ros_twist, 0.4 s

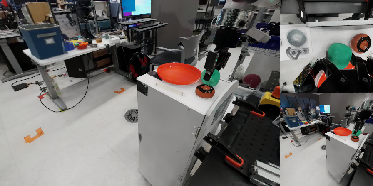R 461 -26 28, 0 21 -98, -1 98 21, 56. Camera 291 470 277, 62 -53 -57, -66 -75 -1

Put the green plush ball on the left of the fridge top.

twist: {linear: {x: 0.000, y: 0.000, z: 0.007}, angular: {x: 0.00, y: -0.01, z: 0.00}}
gripper: {position: 0.013}
